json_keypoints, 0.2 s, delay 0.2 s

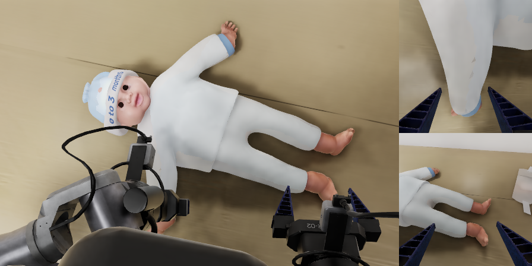R 251 -225 160, 82 12 -56, 15 -99 1, 103. L 184 51 31, 17 -16 -97, 15 -97 18, 80. Camera 164 -32 1055, 16 3 -99, 19 -98 0
{"right": {"points": [152.3, -238.9, 226.9, 241.3, -163.9, 158.7, 259.9, -285.8, 160.5]}, "left": {"points": [163.3, 69.5, 148.2, 190.8, 2.0, 40.5, 176.2, 99.4, 22.3]}}

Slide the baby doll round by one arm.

{"left": {"points": [163.3, 68.6, 147.1, 190.4, 3.1, 39.0, 176.3, 96.8, 21.6]}}
